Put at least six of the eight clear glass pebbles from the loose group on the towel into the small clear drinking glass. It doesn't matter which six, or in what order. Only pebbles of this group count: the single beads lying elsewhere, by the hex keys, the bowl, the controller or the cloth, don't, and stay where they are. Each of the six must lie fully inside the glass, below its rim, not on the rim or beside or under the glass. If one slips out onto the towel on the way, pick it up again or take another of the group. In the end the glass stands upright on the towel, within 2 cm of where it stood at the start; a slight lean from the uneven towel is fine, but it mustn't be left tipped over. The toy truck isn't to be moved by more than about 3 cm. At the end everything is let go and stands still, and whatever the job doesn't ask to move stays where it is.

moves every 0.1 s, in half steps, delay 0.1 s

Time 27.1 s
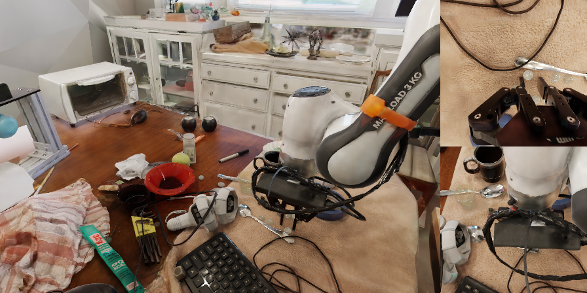C531 R540624367502600498414502551029e607471336

R500500492
R502500492
R504498495
R503496497
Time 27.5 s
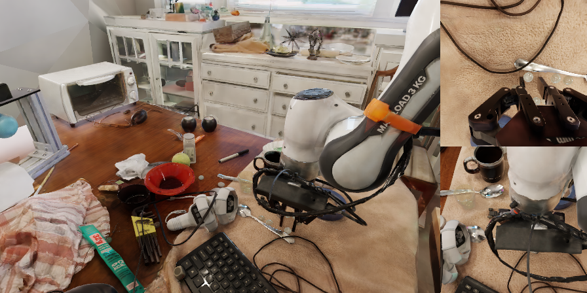C531 R540625366500600499414501552029e606471336

R502496501
R502494501
R502494501
R502494501
R502494501
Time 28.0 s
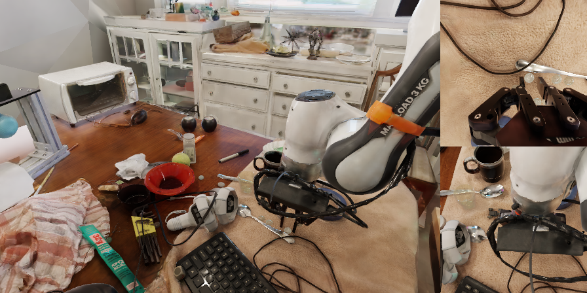C531 R540625366500600500414500552029e607471336

R502496501
hold
hold
hold
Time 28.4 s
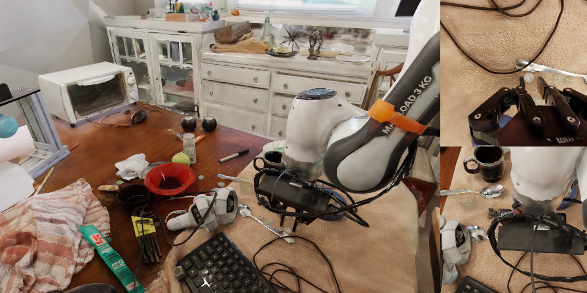C531 R540624366500600500414500552029e607471335

hold
R501508502
R501514504
R499518504
R498522506
R496524505
R496528505
R494528507
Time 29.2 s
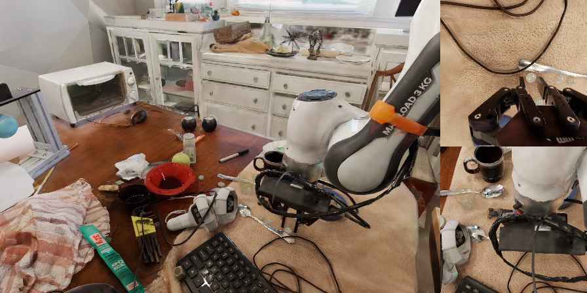C531 R541625366500600500414500552029e607471335

R494528507
R491528508
R491526508
R491524508499500502490
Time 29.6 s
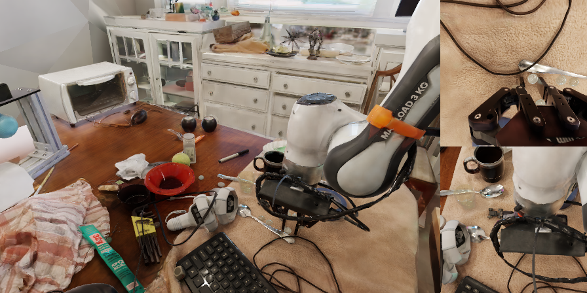C531 R541627366500600500414500552029e606471336

R489520507499500502490
R489518507499500502474
R490518505500500500481
R490520505500500500484
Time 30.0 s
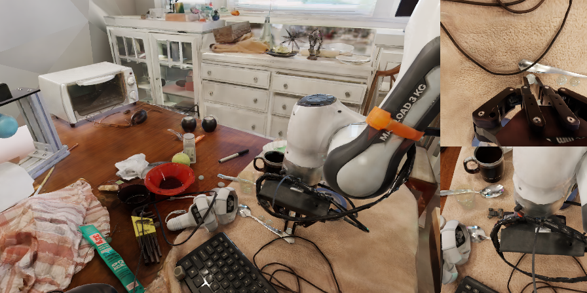C531 R541627366500600500415500552016e605472336

R490520505500500500484
R493498502500500500484
R496478501
R494454505500492500490
R491432508500482500490
R485408523498468499490
R478394539498458499490
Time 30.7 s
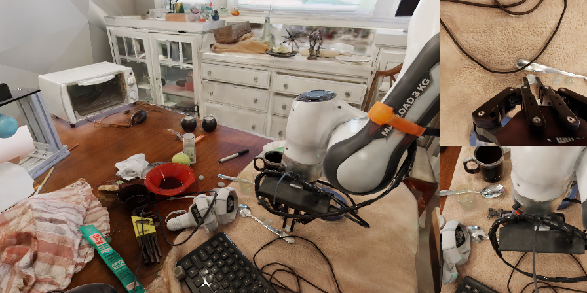C531 R539624367500600500413499549015e607471336

R468402557498454499490
R464416566499454498490
R470442554499462498490
R465462556499462496490
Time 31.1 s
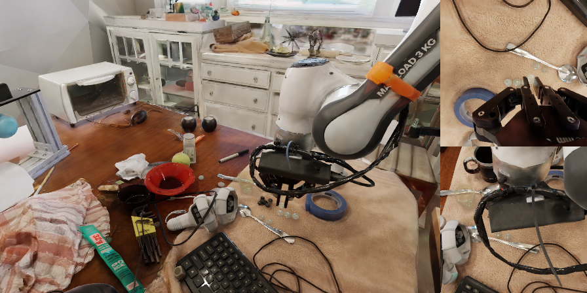C531 R534611375498600500405498530015e613468335

R459474561499460496490
R461484553499466496490
R454494564499464496490
R449502568497460495490
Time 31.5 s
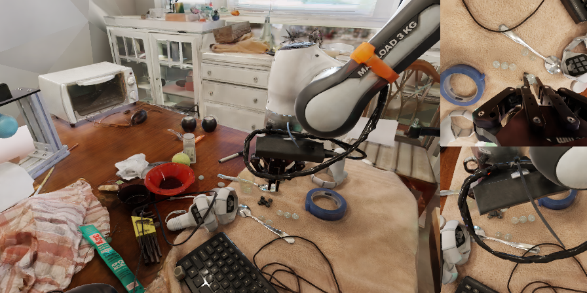C531 R530606383498600501401498514015e612469337

R453504559497464495490
R453510559497466495490
R455514553497468495490
R457514548497470495490
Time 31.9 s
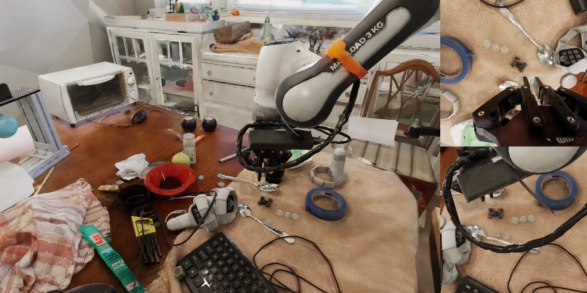C531 R524606392498600501400498497015e608472341

R461512541497474497490
R465512533497478497490
R471510527497480497490
R475508522497484497490
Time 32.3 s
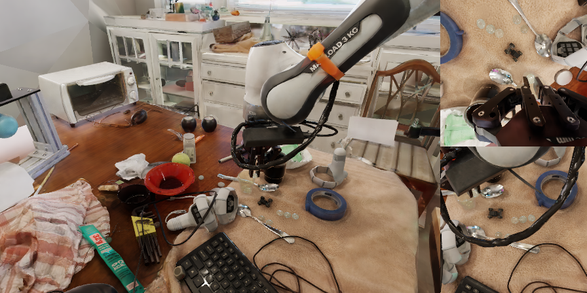C531 R520608398499600501401499487015e603475344

R478508517497486497490
R481506515497488497490
R483506514497488497490
R483506514497488497490
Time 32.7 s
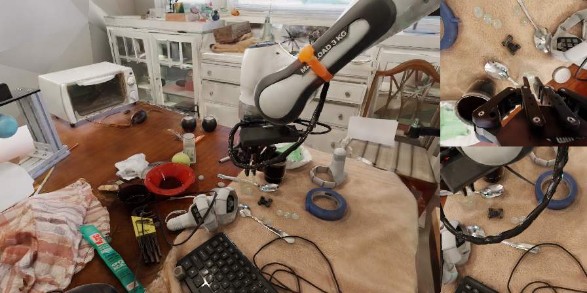C531 R517609401499600501402499482015e601477346

R486504511497490497490
R488504505497492497490
R491502502497494497490
R492500498497494497490
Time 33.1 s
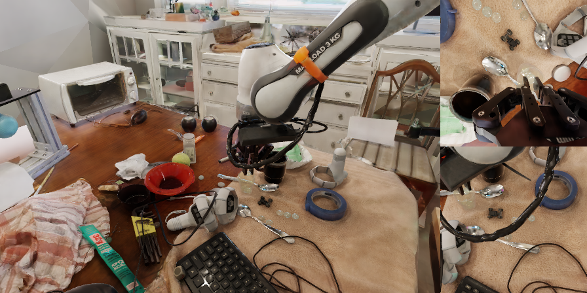C531 R516610403499600501402499479015e600479348

R494498498497494497490
R496498499497494497490
R496498499
hold
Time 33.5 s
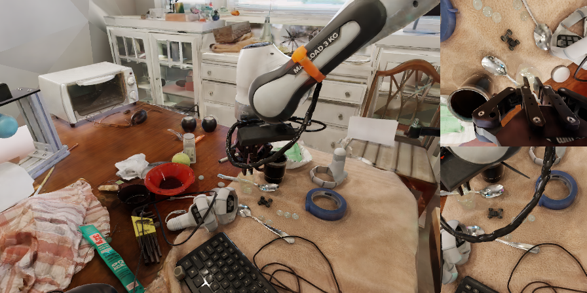C531 R515610403499600500403500477015e599479348

hold
hold
hold
hold
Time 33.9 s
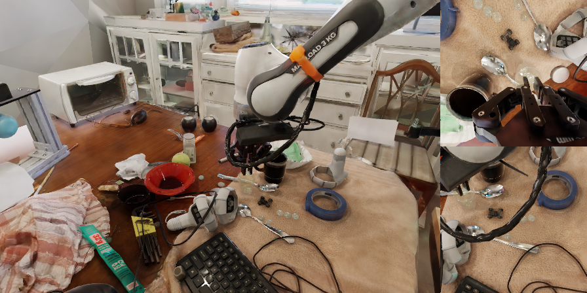C531 R515610403500600500403500476015e599480348

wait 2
R501506498
R501514498
R501520498
R500524500
R498522501
R495520503
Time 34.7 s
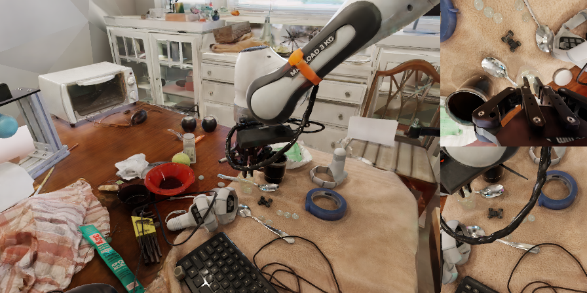C531 R516612403501600499403501476015e598480349

R493514504
R493510504
R495492503501502502514
R498478501
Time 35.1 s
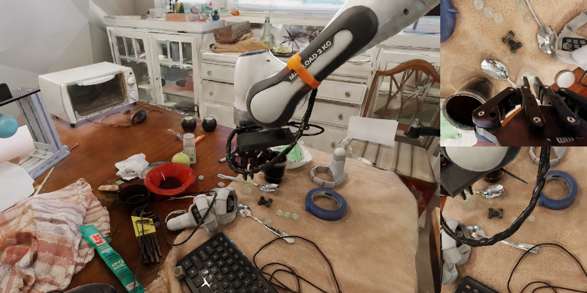C531 R516614403502600499403501476015e597481349

R501464496501492502500
R510456488501482502496
R532458468499468502500
R552456453500458500500
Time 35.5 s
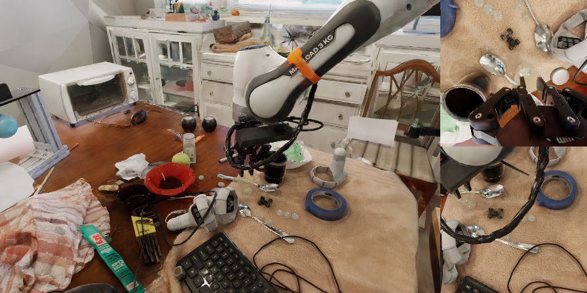C531 R515610403500600499404500471022e599480349

R571468436502450501508
R585478425502448501508
R588494422504446501506
R587508424503446503500
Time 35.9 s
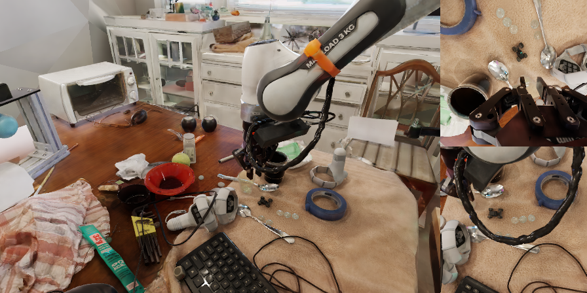C531 R521608395501600498414500449026e604475346

R584526429505444504500
R577536437505446504500
R559528457505462504500
R545530467505466506500
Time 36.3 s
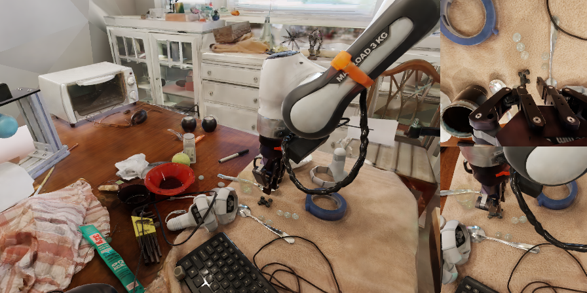C531 R530612385503600498431500428026e609472343

R536528477505468506500
R530528482505470506500
R527526485505474506500
R520526489505480506500
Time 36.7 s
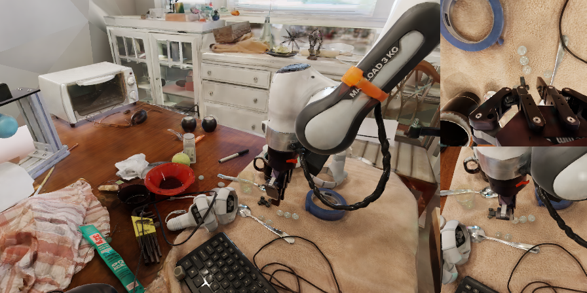C531 R535618381502600498443499418026e609472343

R514524494505484506500
R509524497505486504500
R507522498503488503500
R506522500503488503500
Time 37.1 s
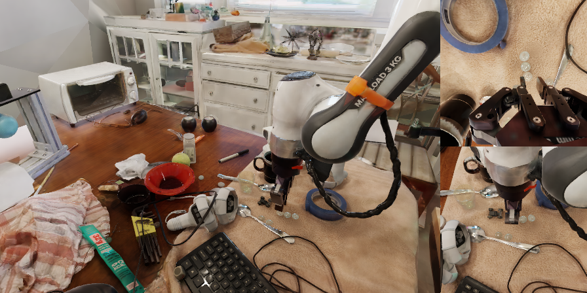C531 R536621380502600498450499414026e608472343

R504522499503488505500
R504518501503490505500
R504512501503494505500
R504508501505496504500
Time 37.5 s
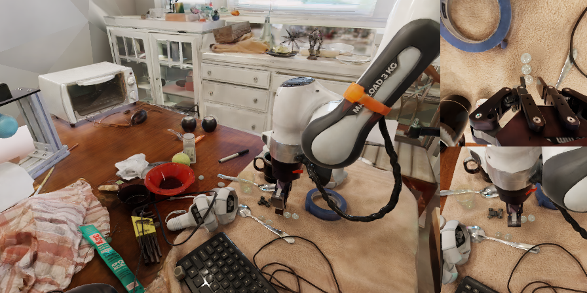C531 R537624379502600498455499411026e607473344

R504502501505498504500
R502502501505498504500
hold
R504500499
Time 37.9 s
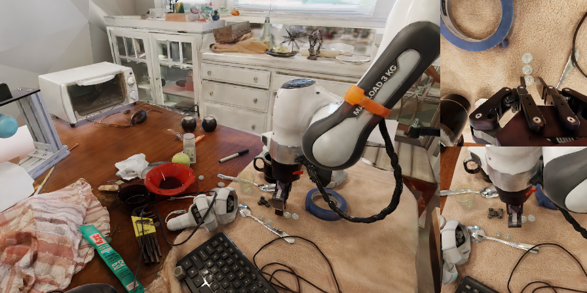C531 R537624380502600498456499410026e607474345

R506500500
R504498499
R504496501
R501494502
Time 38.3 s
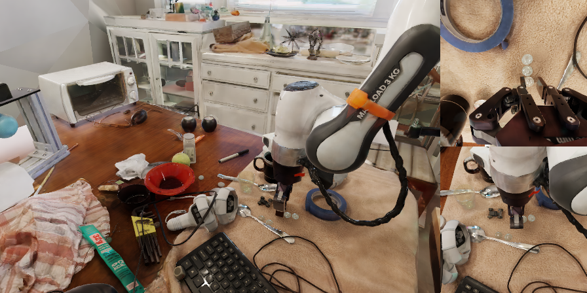C531 R537625379500600500457500410026e607474345

R501494502
R500494500
R501494498
R501496498
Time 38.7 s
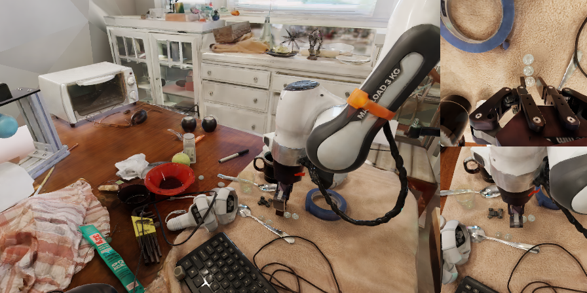C531 R537625380500600500456500410026e607474345

R501498498
hold
hold
hold
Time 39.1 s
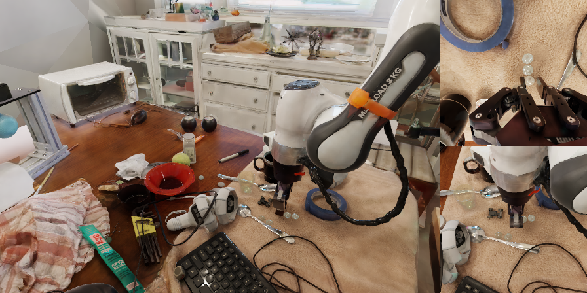C531 R537624380500600500456500410026e607473344

R502506501
R500512500
R500516500
R498518499
R496522501
R493524502
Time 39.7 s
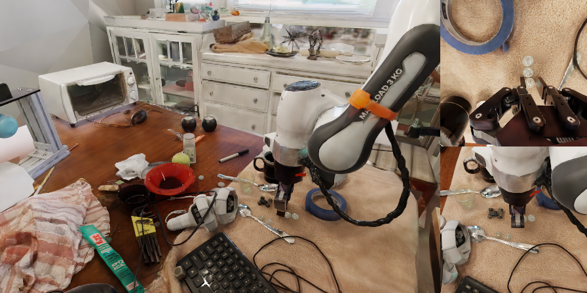C531 R538625379501600500456501410026e607473344

R493526502
R491528503
R491528503
R491528503
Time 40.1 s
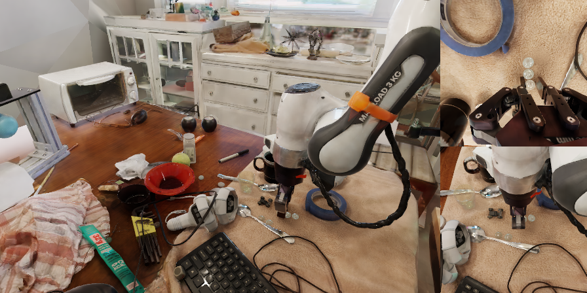C531 R538626379501600500456501410026e606474345

R491524503499500502493
R491524503499500502493
R491522503499500502476
R491522503499500502481
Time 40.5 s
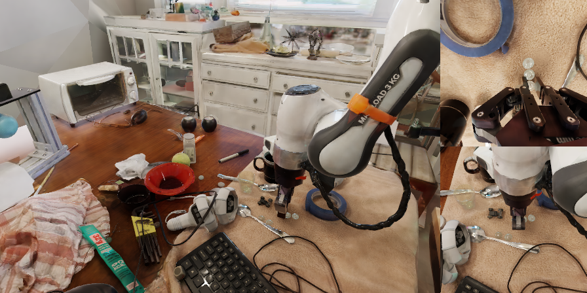C531 R538627379501600500456501410019e606474345

R491522503499500502483
R491522503499500502483
R495500503499500502483
R498478501
R494452505499494502490
R491424508498488499490
R479398523498478499490
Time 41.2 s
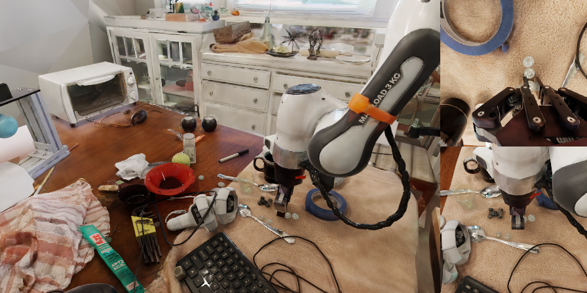C531 R537626380500600501456501410016e607474344

R466380536498470499490
R452392550496466499490
R444416556496468499490
R445444551494472498490
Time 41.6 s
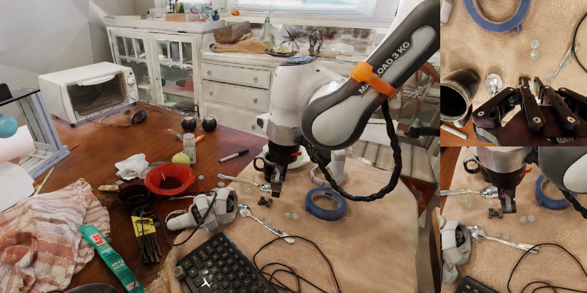C531 R532612386500600503468503405016e611470342

R441472551492472498490
R442492549492474498490
R440506547490476497490
R446512540490480497490
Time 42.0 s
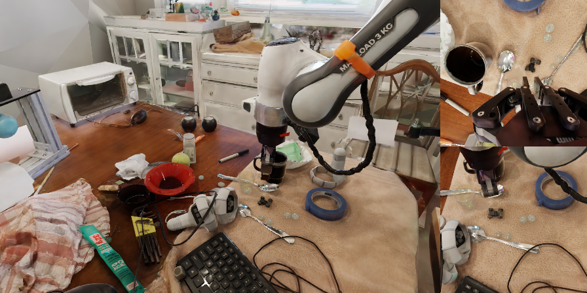C531 R525606394500600504480504402016e610472344

R452514534492482498490
R459512525492486498490
R465510519492488498490
R472506517492488498490
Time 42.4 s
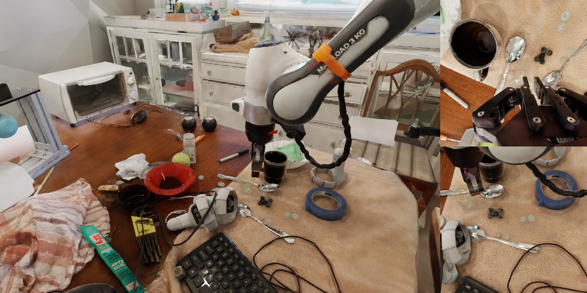C531 R520608399500600503487503401016e605476348

R475504515494490498490
R477504514494490498490
R480504513494490498490
R480504513494490498490
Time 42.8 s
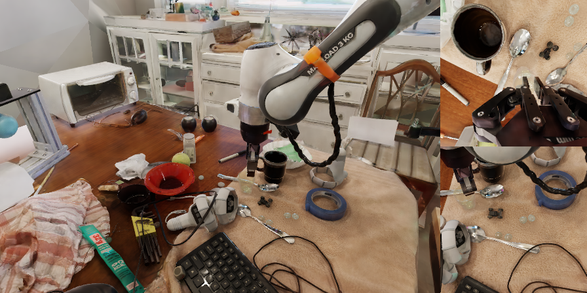C531 R518609401500600503489503401016e603478350

R485502508494492498490
R488500505494494498490
R491498502494494498490
R494496500494494498490
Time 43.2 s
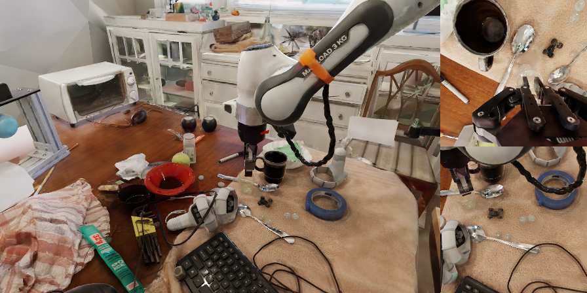C531 R516610403500600502491502400016e602479351

R494494500494494498490
R494494498494494498490
R494496500496496499490
R494498498
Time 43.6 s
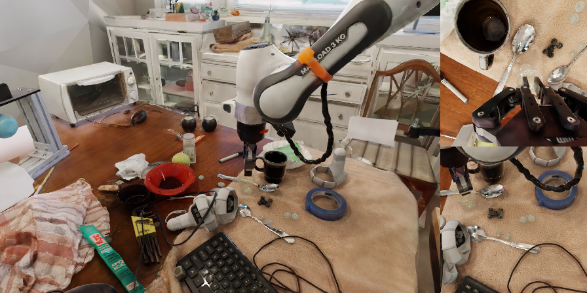C531 R516610403500600501493501400016e602479352

hold
hold
hold
hold
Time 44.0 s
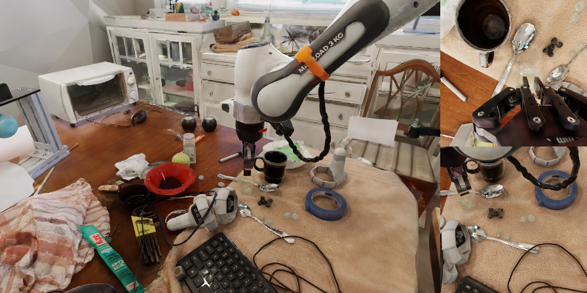C531 R515610403501600501494501400016e602480352

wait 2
R502506501
R501512502
R501516502
R501520502
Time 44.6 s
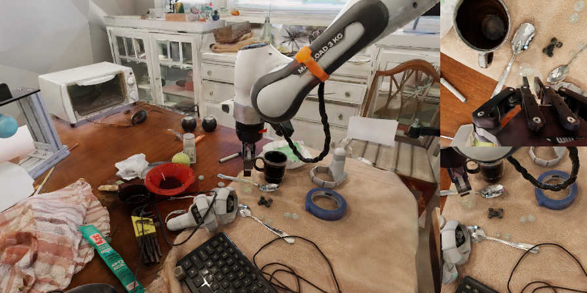C531 R515610403501600500493500400016e601480353

R499520504
R497518503
R494512505
R494508507
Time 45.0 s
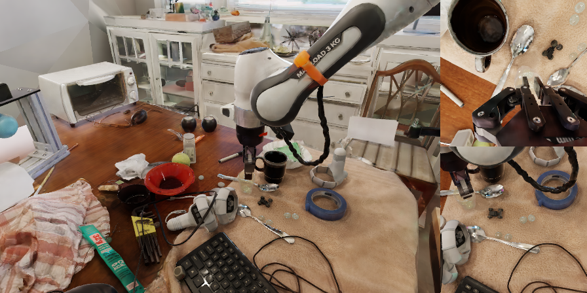C531 R516613402502600499493499400016e601481353

R496492507503500505514
R499478504
R511460493501494502500
R523444480501488502494
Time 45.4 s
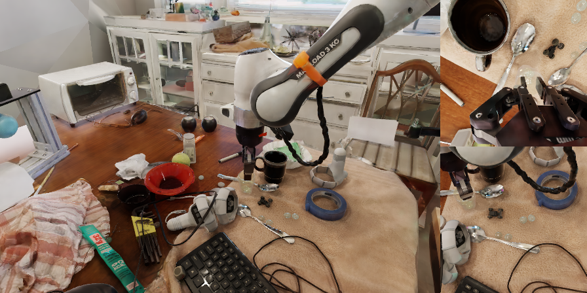C531 R515612403501600500494500400027e601481353

R547450455500480500495
R571460436500478500500
R585470425501476498506
R592486421500478500500
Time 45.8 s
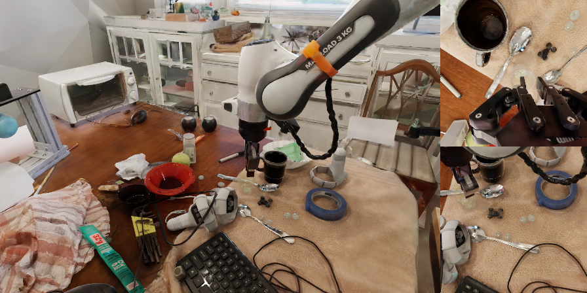C531 R518607399501600499503499400026e605477350

R590500420502478501500
R592512423503478503500
R571510442503484503500
R568522447503482503500
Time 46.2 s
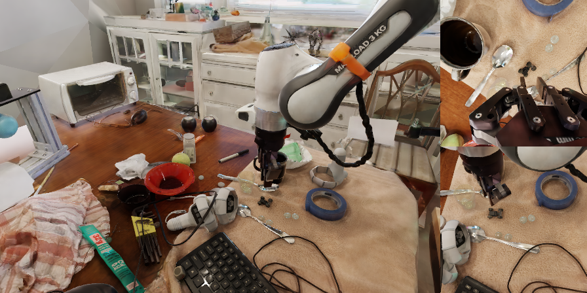C531 R528609389502600499514498401026e610472345

R562530454503482503500
R559536455503482503500
R554534460503482503500
R542532471503486503500
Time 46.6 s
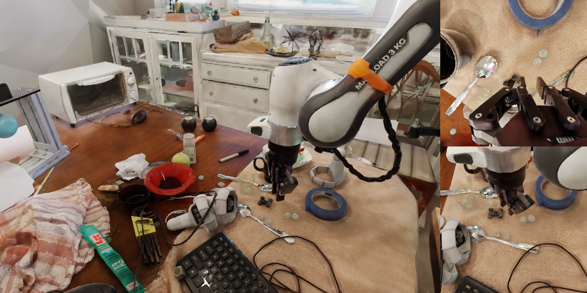C531 R535615382502600498522498403026e612471344

R530526482505488504500
R524524490505490504500
R518522495506490502500
R515522498504492501500
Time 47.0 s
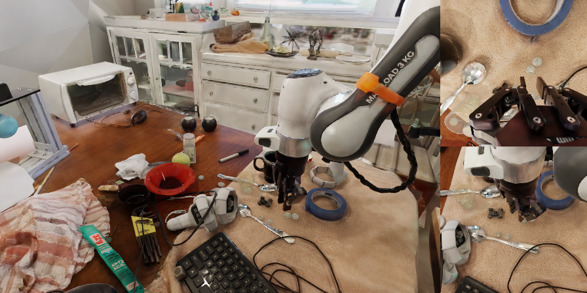C531 R538619378501600498527498404026e612471344

R513522500504492501500
R511522499504492501500
R513522500504494501500
R513518500504494501500
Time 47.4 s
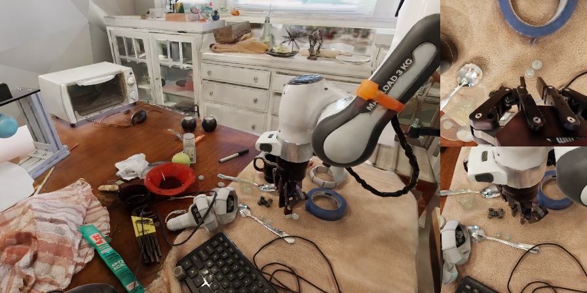C531 R539622378501600498530498405026e610472345

R512512501506496502500
R510506503506496502500
R510504503506496502500
R510502503
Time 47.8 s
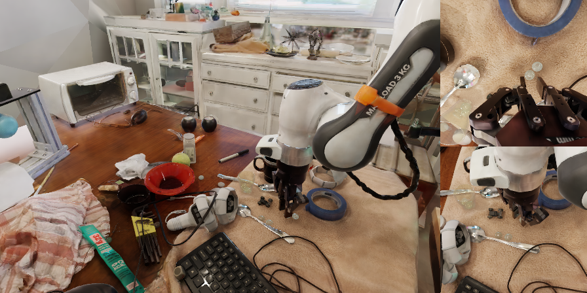C531 R539624377501600498531498405026e609473346

R510502503
R510500501
R506498500
R502496499
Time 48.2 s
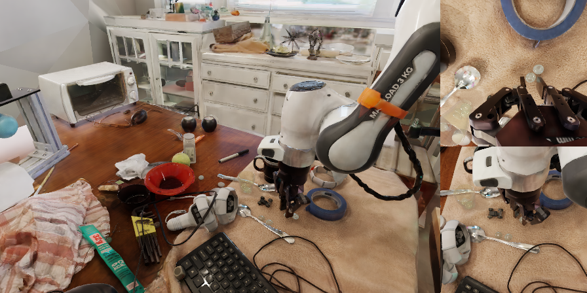C531 R540625378501600500533499406026e609473346

R501494498
R501494498
R501494498
R501494498
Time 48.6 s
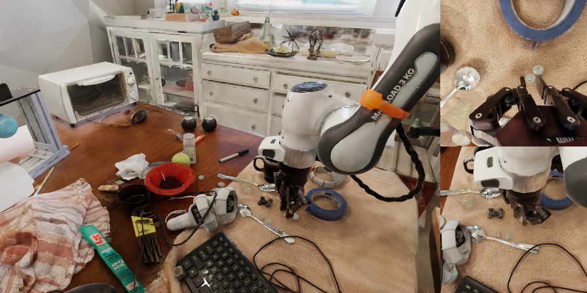C531 R540625378501600500533500405026e610472346

R502496501
R502496501
hold
hold
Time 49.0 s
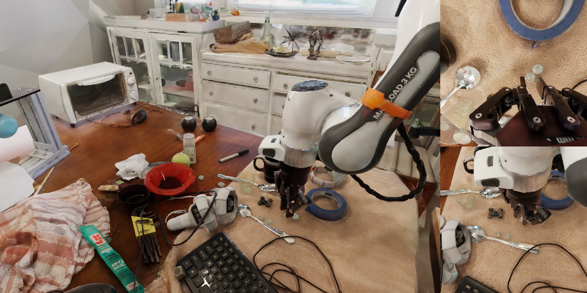C531 R540624378500600501532500405026e610472345

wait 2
R500508500
R500516500
R500520500
R498522499
R496524501
R494526500
